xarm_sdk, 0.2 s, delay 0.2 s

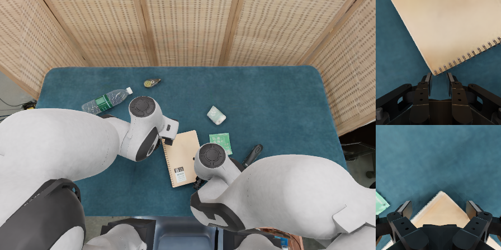R 277 -43 25, 0 -1 -100, -89 46 -1, 85. L 405 152 58, 5 0 -100, -99 17 -5, 24. Camera 150 15 867, 37 2 -93, 7 -100 0
right.set_servo_cartesian([277.2, -42.8, 25.3, -179.7, -0.4, -117.2])
right.set_gripper_position(847)
left.set_servo_cartesian([404.7, 152.1, 57.9, -177.4, 0.5, -99.5])
left.set_gripper_position(240)

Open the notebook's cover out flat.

right.set_servo_cartesian([281.6, -33.1, 39.2, -178.8, 2.7, -125.8])
right.set_gripper_position(846)
left.set_servo_cartesian([405.9, 121.0, 39.3, -180.2, 0.0, -108.6])
left.set_gripper_position(241)
